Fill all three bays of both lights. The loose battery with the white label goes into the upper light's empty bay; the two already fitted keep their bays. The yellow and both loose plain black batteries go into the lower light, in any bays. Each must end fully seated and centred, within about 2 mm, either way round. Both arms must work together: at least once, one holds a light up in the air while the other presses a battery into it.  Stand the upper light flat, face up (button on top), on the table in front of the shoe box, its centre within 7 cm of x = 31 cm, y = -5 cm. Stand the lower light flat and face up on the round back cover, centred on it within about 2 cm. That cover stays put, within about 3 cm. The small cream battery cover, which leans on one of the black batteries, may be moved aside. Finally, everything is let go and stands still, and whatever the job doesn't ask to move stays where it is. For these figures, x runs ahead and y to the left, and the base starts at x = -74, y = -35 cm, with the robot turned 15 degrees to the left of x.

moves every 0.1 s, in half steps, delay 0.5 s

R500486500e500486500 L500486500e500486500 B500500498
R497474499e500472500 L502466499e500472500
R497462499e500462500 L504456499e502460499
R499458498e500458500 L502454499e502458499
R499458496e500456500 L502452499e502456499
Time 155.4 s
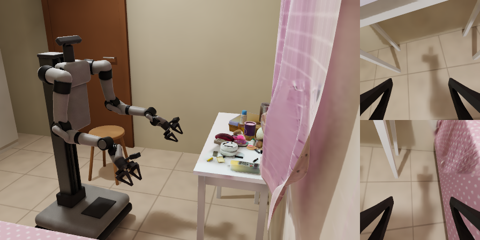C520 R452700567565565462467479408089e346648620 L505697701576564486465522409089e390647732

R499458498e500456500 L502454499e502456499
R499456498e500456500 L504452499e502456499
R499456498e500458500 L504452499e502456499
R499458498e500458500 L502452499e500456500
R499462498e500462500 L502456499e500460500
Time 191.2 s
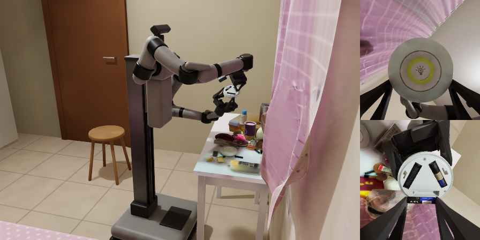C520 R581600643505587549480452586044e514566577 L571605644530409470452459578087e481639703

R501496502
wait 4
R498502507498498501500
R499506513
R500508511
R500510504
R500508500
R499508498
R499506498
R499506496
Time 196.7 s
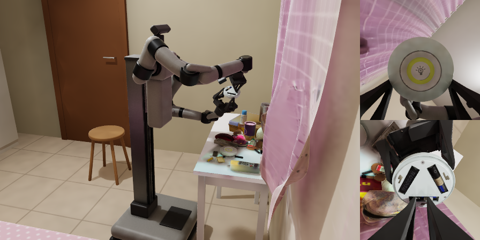C520 R581603646505588548479454586017e515568578 L572606645531409471452459578086e481639703

R497502503
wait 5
R497492497
R497482493
R497472475496502501512
R496462461496504501512 L500502504
R503488426487514505519 L500506504
R510516399479524508513 L501506504
R510548387473532513518 L501506504503500501490
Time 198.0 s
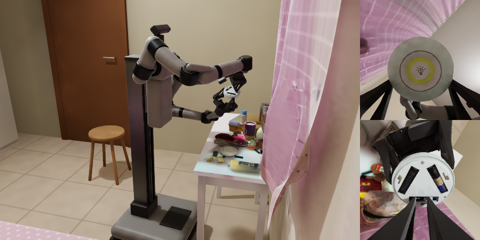C520 R581603646505587548479454586018e515567577 L571605644530409471453459578086e481639703

R509560385471534513512 L501506504504500500490
R509578402472530511507 L503510501525502492490
R510590421475528508500 L504512500543504483490
R507612440479524506500 L506514500563506475490
R505626447479522506500 L507510497574510469490
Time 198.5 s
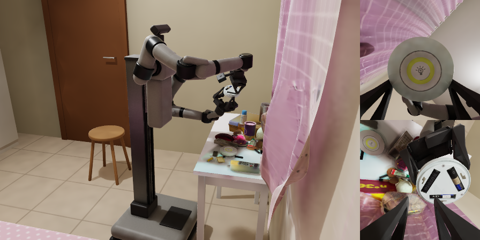C520 R580604633503591540490460591042e511560574 L571604644529409470452459578086e482639704

R507624457480522504494 L508514499579510467490
R508620460482522503494 L507518497580510469490
R507618467484518504492 L506518500578510470490
R509616467484518504500 L507518502578510468490
R508602477490514502500 L510520503578508468490
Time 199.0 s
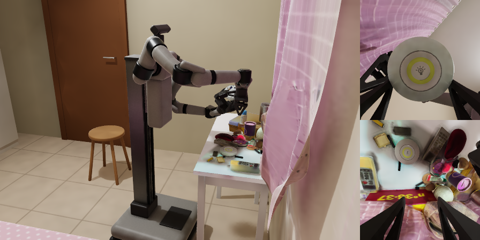C520 R582628613502598518516481597051e508567571 L573608645518421441449441563086e486637714

R509584490494510502500 L510520505579508467490
R509564496498506501500 L511524506579508467490
R509550501 L514524508579510465490
R509528501 L516526509577510466490
R506512498 L517524511577508466490
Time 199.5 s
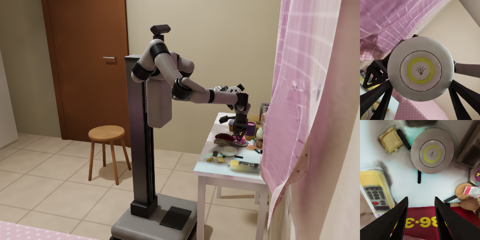C520 R582661603500600502532499595042e508582574 L575613645497476403434428520086e502627733

R507496497 L518524512579508465490e595390512
R509492495 L523520515579508465490e599384496
R508492493 L527512520576508464490
R509492495 L532504516572506464490
R507492495 L528498506549504472490
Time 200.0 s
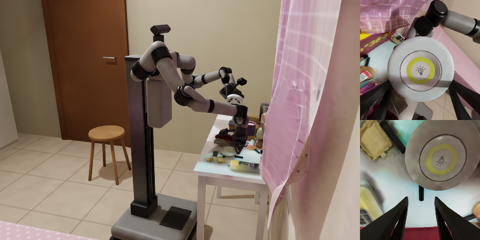C520 R582676603499600500535501594042e510591579 L577621647492546412416449481086e521611742

R507492495 L521490492529504480490e539448468
R504494494 L518490502515500488490
R502494495 L515486501502498493490
R500496496 L511492502
L504496500
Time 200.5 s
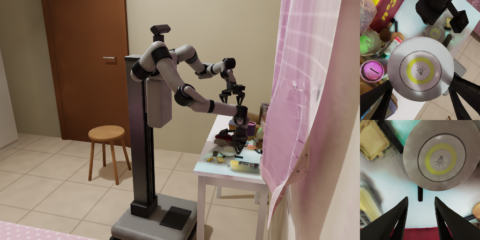C520 R583676603499600500535500594042e511591579 L579630650505593464405493469086e542592736

L502496499
L504496500
L504496500
hold
hold
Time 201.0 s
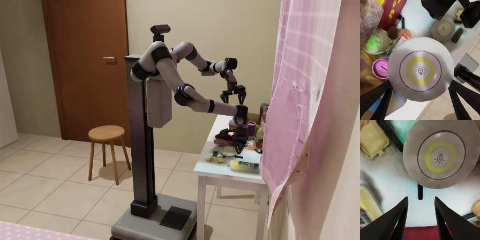C520 R583676603499600500536500593042e511591579 L582629651511595470405500468086e546587732

hold
hold
R497508499499500498486
R495518498499498498486
R495526498500500500489
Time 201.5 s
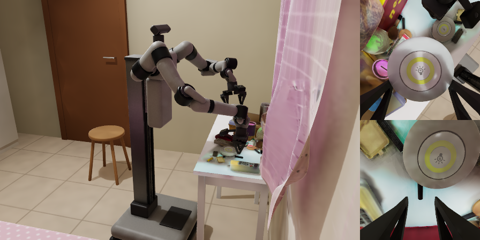C520 R583676603499600500536500593042e510591579 L582629651511595469405500468086e546587733

R496528500
R499524503
R502518510
R501514508
R500510504
R500504504502498499484
R500502504502498499484
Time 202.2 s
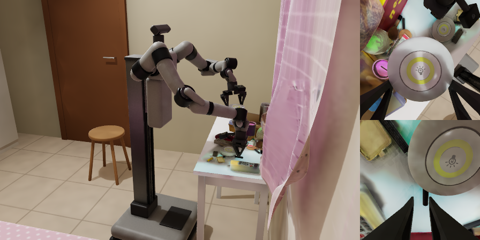C520 R582680601500600499536501593024e510593580 L582629651511595469405500468086e546587733

R500502504500500500493
hold
hold
hold
R504498499
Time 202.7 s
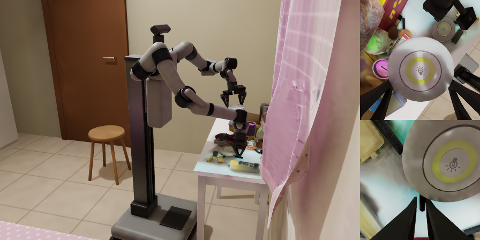C520 R583683601500600500535500594010e511594581 L582629651511595469405500468086e546587733

R506496493
R512496487
R516498481
R514500482
R512500487
R508500493500500500511
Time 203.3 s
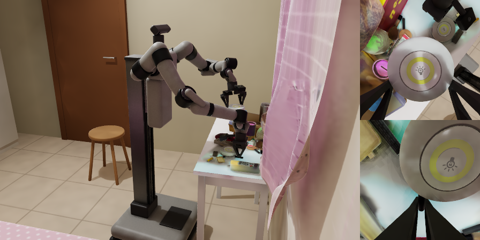C520 R583683602500600500535500594010e512594582 L582629651511595469405500468086e546587733

R503500497500500500511
R499498498500500500508
hold
hold
hold
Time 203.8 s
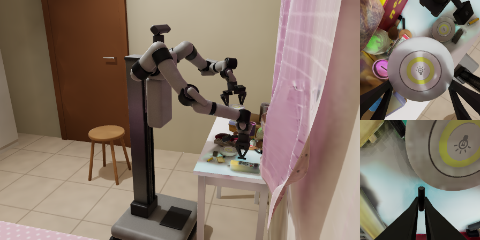C520 R586683599500600500536500593011e515593585 L582629651511595469405500468086e546587733

R501482497
R501466497
R500462494497516499500
R503462486497536499500
R496480484498560501509
R493494483499576503509
R487504490501582504512
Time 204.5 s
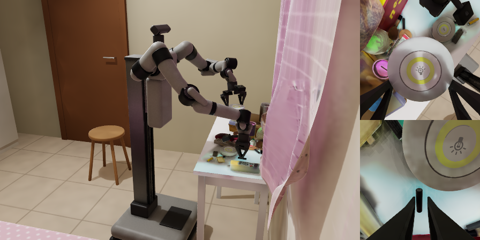C520 R586682600500600502535498594019e514593584 L582629651511595469405500468086e546587733

R484510493502582506508
R488506496504580505512
R489504498503580503509
R489504500503580503513
R488504502504580505509
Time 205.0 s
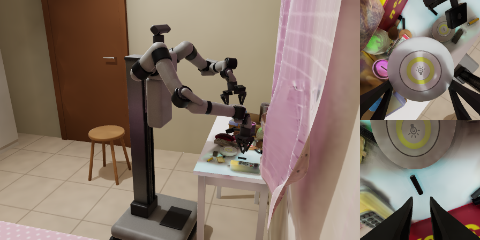C520 R588675599503600501574497567028e507593576 L582629651511595469405500468086e546587733

R492502507504570505511
R498498518505558502507
R502494512504532500500
R502496506502508499500e507492502
R501496502e503488497
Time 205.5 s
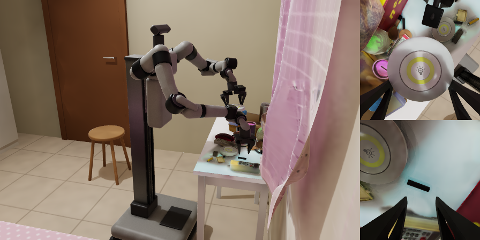C520 R587676596502600501600498498047e501600575 L582629651511595469405500468086e546587733

R500496500
R500496496
R501496497
R501496497
R501496497
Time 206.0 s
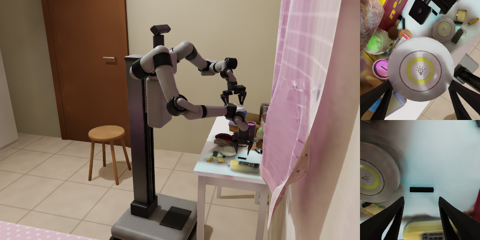C520 R586676599501600503594500465054e502603579 L582629651511595469405500468086e546587733

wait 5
R502510499501502502500
R502520499503506501500
R501524502
R501524513
R499522513
R500518511
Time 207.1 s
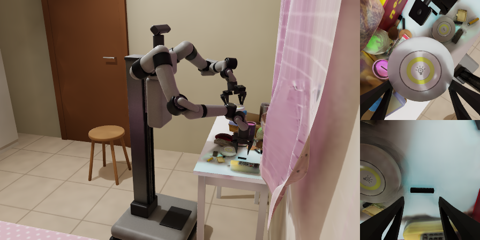C520 R586676598501600503594500465054e502603579 L582629651511595469405500468086e546587733

R503510507
R501508508
R501504508
R501502508
R502500506
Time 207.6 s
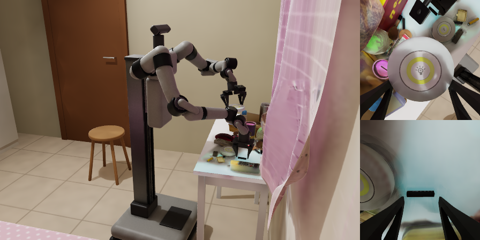C520 R586681597501600503592500462054e502605580 L582629651511595469405500468086e546587733

R500500506
R500500506
R502500506
R501500504
hold
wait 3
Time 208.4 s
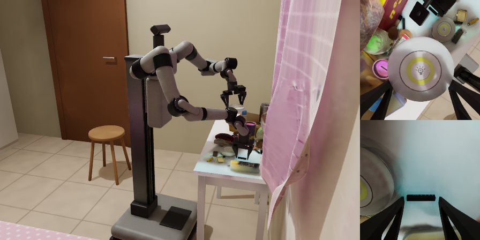C520 R586682598501600504593500462054e503605581 L582629651511595469405500468086e546587733

R499498498498500501483
R499498498498500501483
R500498500500500500491
R501498502500500500495
R498498501500500500495
R500498500500500500495
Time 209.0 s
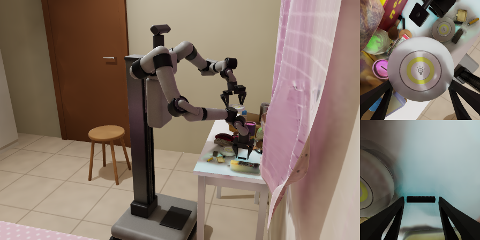C520 R586683598501600504593500462051e503606581 L582629651511595469405500468086e546587733

R500486500500500500505
R500474500
R488448492504498499500 Le505466507
R479428478508498499500 Le505454509
R455420451516498496500 L505504492
R437418432523498493500 L510512477502496499490
R422420419525496493500 L510536447502492499490
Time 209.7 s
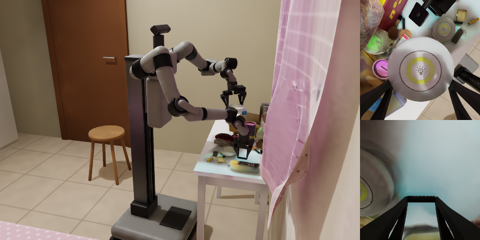C520 R587682598502600504593500462044e502605580 L582629651511595469405500468086e546586732

R410432423528496496500e388444425 L507554422501492502490e533478436
R408432428528494496500e390434437 L507564405500492504490e545386423
R417424423527496492500 L524546407499488498490
R418422426527496492500 L548528407498484490490
R415428430528496494500 L536540403499486492490e520440373
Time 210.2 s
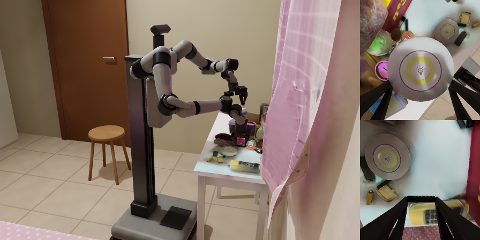C520 R580661591508598518594498466044e489598567 L584631648514595470407502465086e548583730

R427442443522496496500 L524552405500488496490
R439452448516498498500 L522556408500488496490
R463474469511500500500 L520558417501490497490
R480494482 L514562430503492497490
R495498498 L511566451
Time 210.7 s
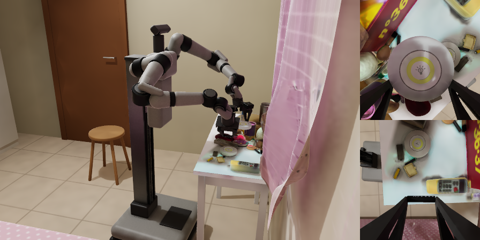C520 R558637573515586548596500472044e463580553 L588649623513595471411499454086e556570704

L506564466
L511558474e475514437
L516552475e472510434
L516534481
L511520485
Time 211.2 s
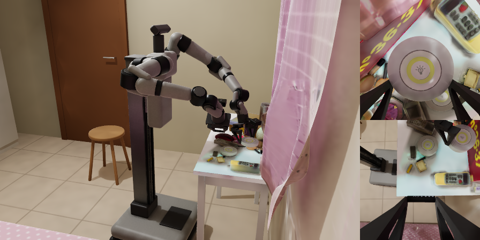C520 R550631565515582555596501472044e455566551 L591665603516595474415500448086e555575678

L514508499
L517500506
L521496511
L521496511500500494490
L521496511500500494490
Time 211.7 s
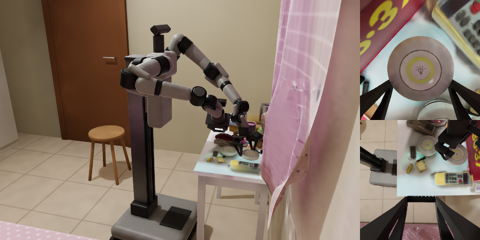C520 R550631565515582555596501472044e455566551 L591676597515595474415499447086e550580665

L521496511502500493490
L517496511
L512498508
L505498502
L503498503
hold
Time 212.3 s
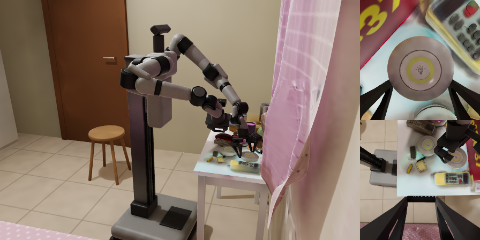C520 R550631565515582555596501472044e455566551 L591677595515595473415498448086e549581663

hold
hold
L499510498
L499520498
L497522499
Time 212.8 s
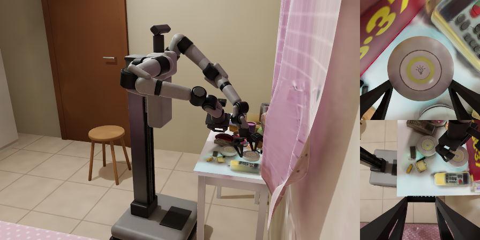C520 R550631565515582555596501472044e455566551 L593677596517595474415500448086e549581663

L487520494
L490512491
L495510493
L496508495
L492506497
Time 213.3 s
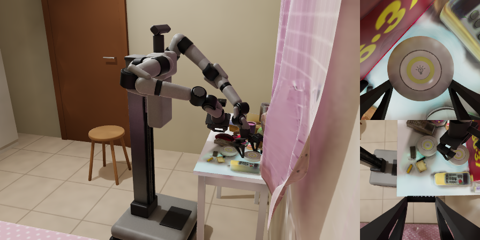C520 R550631565515582555596501472044e455566551 L595679598518595475415502447086e548581662

L492506497
L493504498
L491504499
L491504499
L493504498
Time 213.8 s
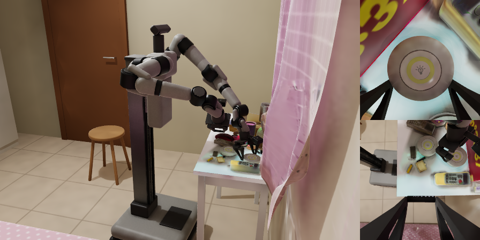C520 R550631565515582555596501472044e455566551 L594681597518595474415502448086e547582660

L496504500
L496502501
L496502501
hold
hold
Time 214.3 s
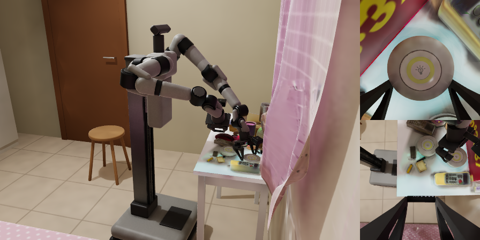C520 R550631565515582555596501472044e455566551 L594682597518595474415502448086e547582660

L498500501500500500514
L498500501500500500505
hold
L502496499
L506492498
L504494499
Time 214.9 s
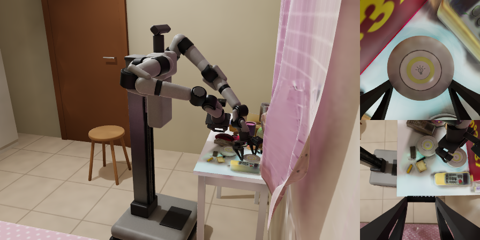C520 R550631565515582555596501472044e455566551 L594682596518595474415501448086e547583660

L501494502
L500494506
L499496513
L497498520
L495490521
L498480522
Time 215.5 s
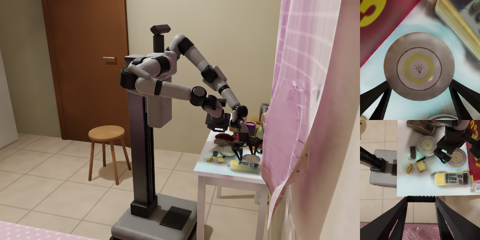C520 R550631565515582555596501472044e455566551 L592683596516595474415500448089e547583661

L502466521
L502456521
L497462525
L494470528e513464527
L482470543502504499500e515454544
